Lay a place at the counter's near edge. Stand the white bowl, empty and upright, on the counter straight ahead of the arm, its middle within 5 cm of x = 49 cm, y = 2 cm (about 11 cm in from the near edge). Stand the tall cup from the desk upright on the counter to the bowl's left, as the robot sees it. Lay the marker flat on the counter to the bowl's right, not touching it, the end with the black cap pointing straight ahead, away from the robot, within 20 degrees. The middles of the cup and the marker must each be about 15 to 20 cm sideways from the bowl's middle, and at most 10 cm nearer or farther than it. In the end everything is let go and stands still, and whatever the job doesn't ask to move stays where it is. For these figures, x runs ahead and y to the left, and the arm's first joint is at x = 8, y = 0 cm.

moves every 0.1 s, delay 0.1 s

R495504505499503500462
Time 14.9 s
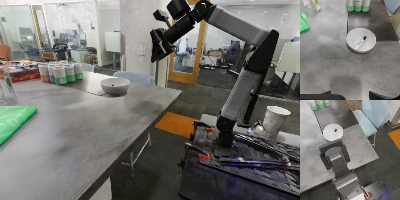C524 R510528424428559535546503589075

R490508510497507500462
R481517520495513500477
R473527530492519499500
R467537541489525498506
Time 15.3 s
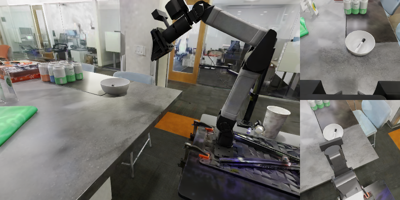C524 R505529428429558540553507585038

R465541547488529499500
R465540551488532501500
R467539552488533503500
R468538554488533504500
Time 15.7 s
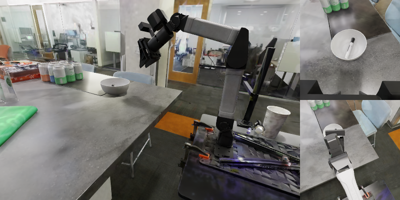C524 R493541443442564551574516565036

R469538555489533505500
R473536551490530505500
R477533546492527506500
R483526536494522505500
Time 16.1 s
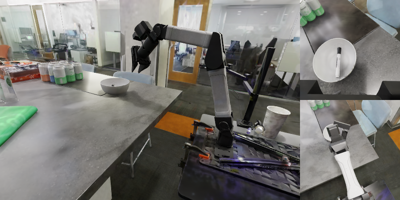C524 R483551459454566559588526539036

R488520528496517504500
R493515517497511502500
R497513510498507500500
R499512507498504498500
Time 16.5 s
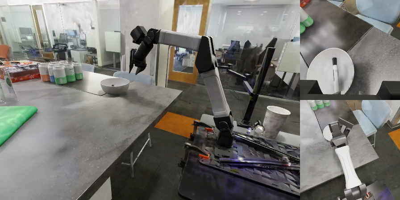C524 R480553465458566563591531528036

R500512506499503498500
R500514506498503497500
R501516505498503497500
R501515505499502497500
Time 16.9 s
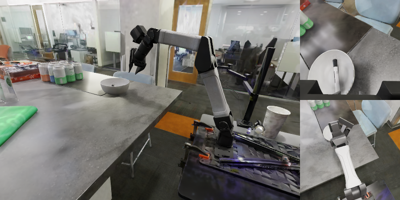C524 R480554466460566563591531526036

R501510503
R501506501
R501506500
R501505500
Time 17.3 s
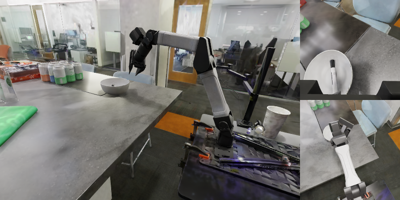C524 R480555466461567564592530525036

R501505499
R501504499
R500502499
hold
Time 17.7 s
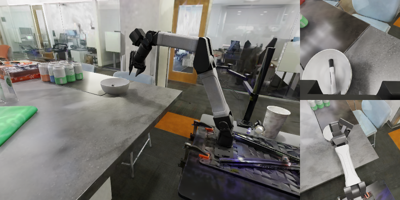C524 R480556466462567563592530525036

hold
R496508505
R493516510
R488533519
R485547524498499498500
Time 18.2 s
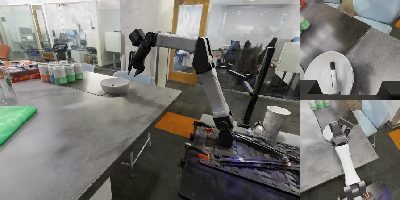C524 R477559470460565565592532524036

R486549523497499497500
R488543518497498497500
R490528511499497498500
R490514508500496500500
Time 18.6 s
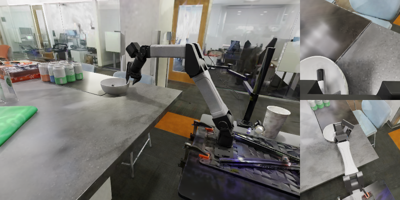C524 R474575478464568564593529521036

R493503504500497501500
R495498502500497501500
R495494501501497502500
R494492500501497502500
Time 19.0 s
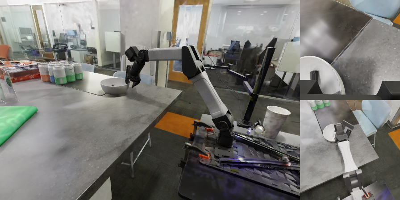C524 R473578479465569563593528522036

R495492500501497502500
R496493499500497502500
R496493499
R497493500
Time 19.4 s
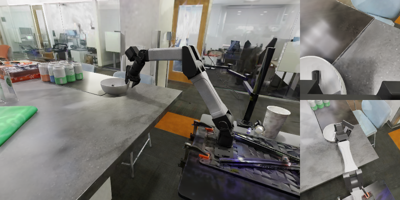C524 R473578478463569563593529524036

R497493501
R499495501
R500497501
hold
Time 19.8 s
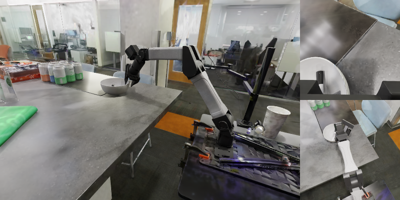C524 R472576479461567563592530525036

hold
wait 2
R500501499500500499465
R500501499500500499465
R500500500500500500480
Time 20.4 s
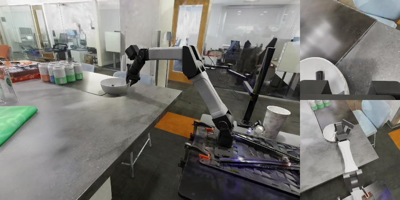C524 R472576479461568563592530525004

hold
hold
hold
R500492500
R500483499
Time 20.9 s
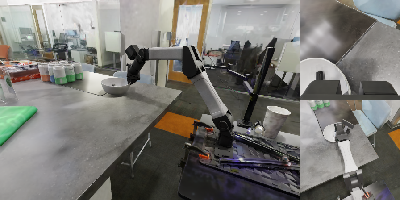C524 R472576479462568562592529525004

R504471494501499500496
R505461490502498503496
R513460478502495505496
R523460465503492506496
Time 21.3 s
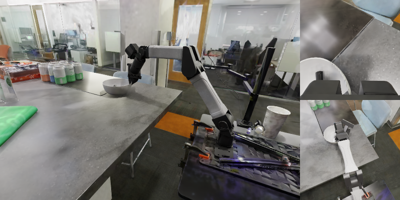C524 R475575477465572560594525525004

R536460450502489506496
R539461443502486506496
R538463440502484508496
R536464439501483509496
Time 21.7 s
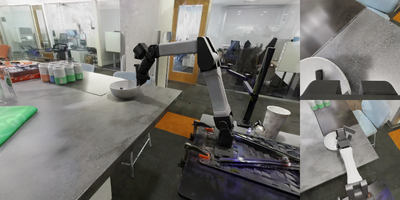C524 R490573463462574556592522534004

R536467441501483509496
R535469444501484510496
R529476452501486510496
R523483459501488509496
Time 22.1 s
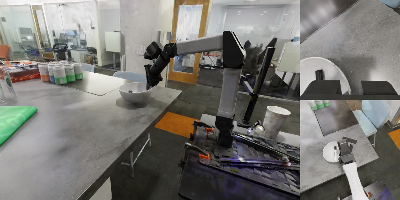C524 R505570447454574549586523546004

R510493471501491509496
R503501480500493508496
R498497486500495507496
R497491488500497507496
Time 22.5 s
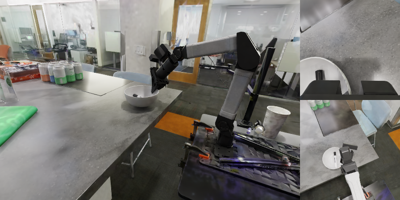C524 R509574442451574546583524551004

R495483490501498508496
R495482490501498509496
R495482490500498508496
R495482490500498508496
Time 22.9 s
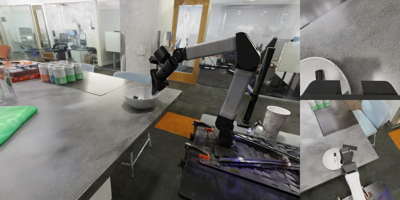C524 R509574442450574545582524552004

R495483491500498507496
R496488494500499506496
R498495497499500503496
hold
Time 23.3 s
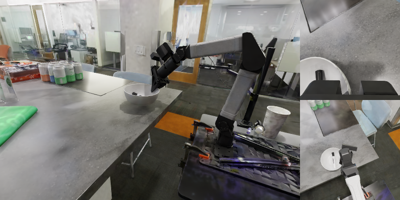C524 R508569439444569545579529554004

R501503500
R501503500
R501503500
R501503501
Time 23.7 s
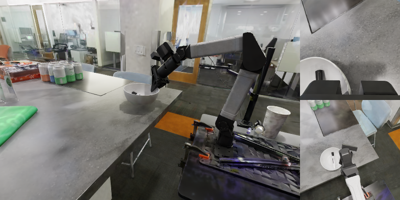C524 R508569439444569545579530553004

R501503501
R501503501
R501502501
R501502501
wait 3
R500507501
R500512501
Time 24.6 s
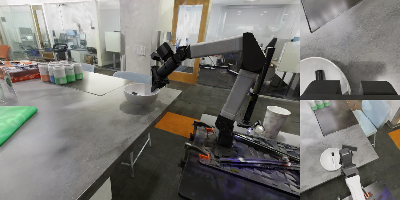C524 R508570439444570544579530553004

R500515501
R499514501
R499511501
R499510502
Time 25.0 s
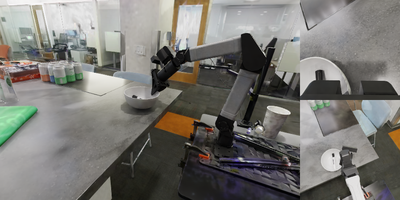C524 R508575439444570544579530553004

R499507502
R499504502
R498502502
R498502502
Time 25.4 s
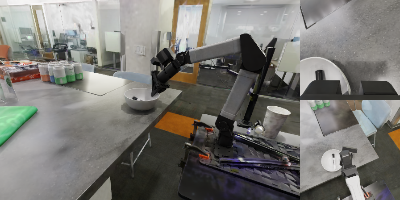C524 R509576439444570544580529553004

R498502502
R498502502
R499502502
R500502501
hold
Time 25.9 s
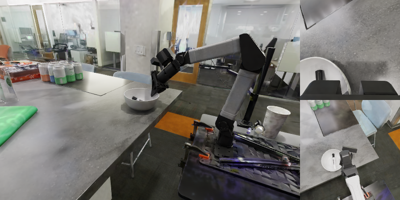C524 R508576439444570544579530553004

hold
R500501500500500500540
R500501500500500500540
R502502500500500499534
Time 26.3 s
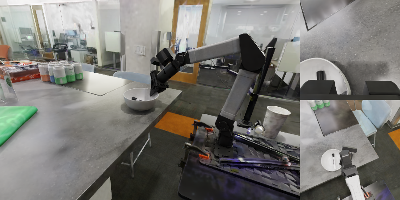C524 R507575439443569545579531553034

R504504500500500498513
R504504500
R503504499
R503504499
R503503499
R507495497
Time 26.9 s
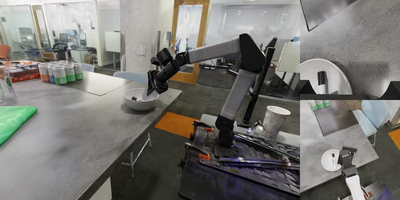C524 R507575439443569544579531553047

R509486494
R514465491
R514444489503500503500
R505434490506498504500
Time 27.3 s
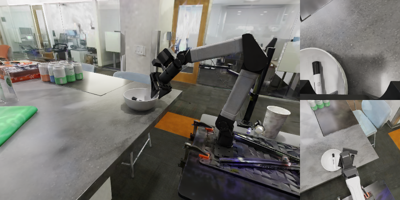C524 R514574434449576540582527551047

R497435490507495504500
R484458483506489495500
R474476479505485487500
R465491477506482483500
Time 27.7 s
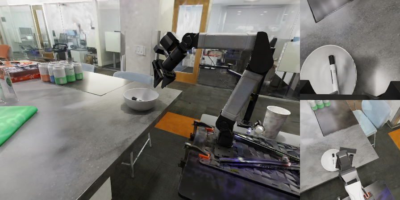C524 R512559427449578536577522560047

R464500478507482480500
R472499484507486485500
R476495491508489490500
R486492499507495496500
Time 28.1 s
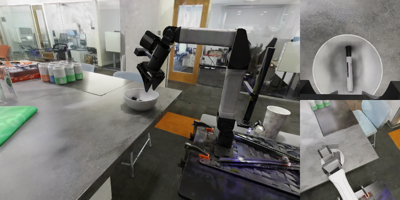C524 R503561419462587529568505573047

R490492503506497500500
R494493505504499501500
R494493504503499501500
R494493503503499501500
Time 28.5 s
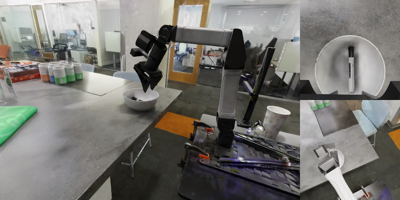C524 R502561418462587531567503574047

R494494503503499501500
R495496502
R497499501
R498499500
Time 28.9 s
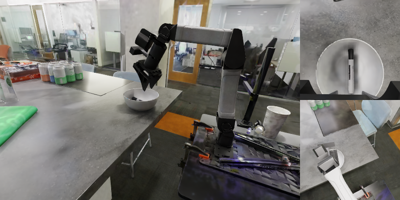C524 R501560419462586533567501575047

hold
hold
hold
hold
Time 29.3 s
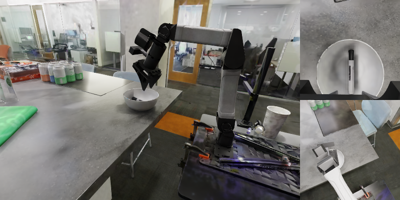C524 R500559419461586533566501575047

hold
R497509503
R494518505
R491535510
R493553513498500496500
R496556512498500494500
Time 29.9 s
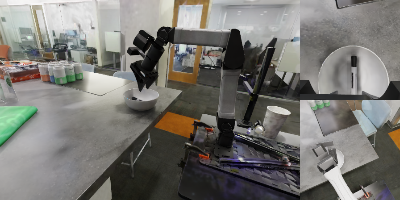C524 R495565421457583535566503575047

R500551512497501494500
R502538509497501496500
R503529508498501498500
R505521505497500498500
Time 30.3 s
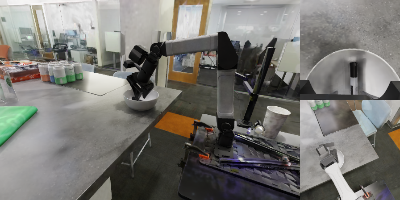C524 R492576425459584535566501575047

R507516502497500497500
R507513501497500497500
R507511500497500498500
R507511500497500498500
